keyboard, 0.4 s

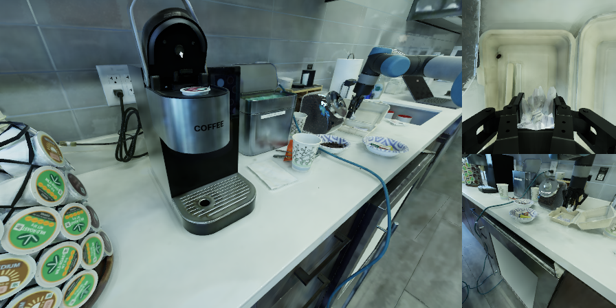R 627 276 948, -9 99 10, 72 0 69, 34. Camera 353, 0 48 88, 100 0 0

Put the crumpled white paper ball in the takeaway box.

> d1 x33
